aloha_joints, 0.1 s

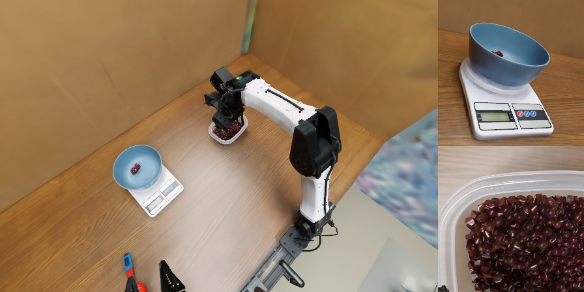R joints -6 118 103 -63 -3 -13, 453 -294 124, 24 2 -97, 13 -99 1, 50. L joints -7 1 1 -4 14 -19, 232 177 181, 93 -36 -9, -31 -88 35, 89. Camera 152 25 766, 33 -33 -88, -68 -73 1
[-0.123, 0.025, 0.020, -0.078, 0.249, -0.337, 1.00, -0.112, 2.062, 1.799, -1.096, -0.056, -0.232, 0.56]

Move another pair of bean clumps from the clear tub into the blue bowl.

[-0.123, 0.025, 0.020, -0.078, 0.249, -0.337, 1.00, -0.163, 2.057, 1.818, -1.145, -0.090, -0.315, 0.55]
